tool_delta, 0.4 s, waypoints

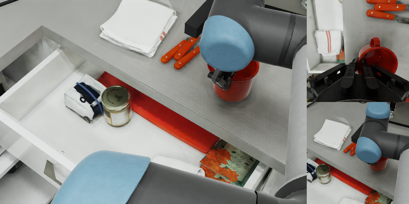R 148 670 550, 2 100 3, 59 -4 81, 7. Camera 750, 0 80 59, 100 0 0

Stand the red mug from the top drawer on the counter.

R500499516500500500493
